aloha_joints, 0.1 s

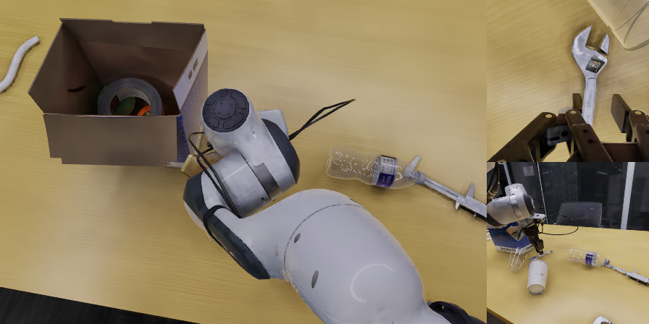R joints 16 24 13 -116 -23 144 66, 560 286 32, 15 -5 -99, 36 93 0, 37. Camera 219 216 989, 33 7 -94, 21 -98 0
[0.277, 0.419, 0.225, -2.018, -0.399, 2.506, 1.159, 0.42]

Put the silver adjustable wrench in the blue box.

[0.287, 0.428, 0.210, -2.040, -0.428, 2.538, 1.187, 0.41]
